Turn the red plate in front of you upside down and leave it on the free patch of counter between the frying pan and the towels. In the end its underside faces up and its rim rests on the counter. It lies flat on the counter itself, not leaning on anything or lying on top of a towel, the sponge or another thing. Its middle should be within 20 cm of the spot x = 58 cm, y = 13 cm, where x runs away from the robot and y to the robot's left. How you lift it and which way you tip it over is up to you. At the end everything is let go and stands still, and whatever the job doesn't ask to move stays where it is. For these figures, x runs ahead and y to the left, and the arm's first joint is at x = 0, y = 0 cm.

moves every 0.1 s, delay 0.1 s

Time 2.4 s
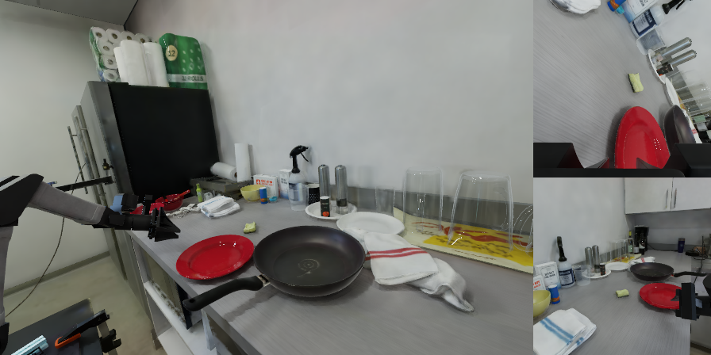C512 R411581437583535544551421466032

R506526494490498490500
R506524494491499492500
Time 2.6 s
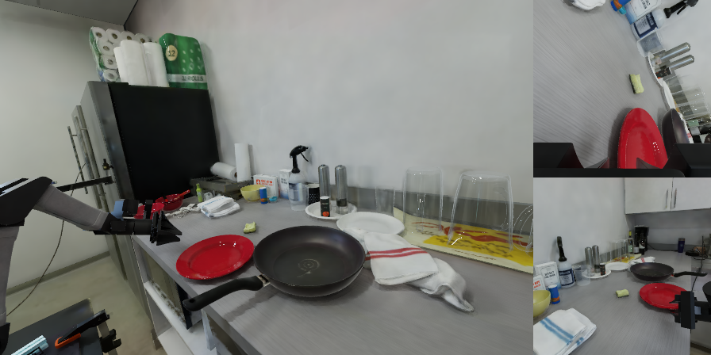C512 R411584437584531545547417469032

R505524493491499493500
R505525491492500496500
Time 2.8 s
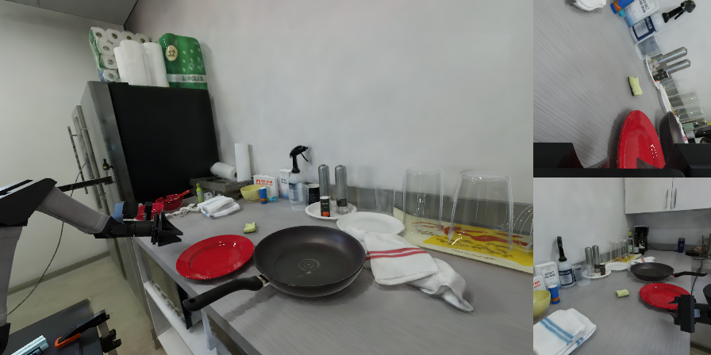C512 R412584438584528546545415471032

R506526488492500497500
R508527487492501499500
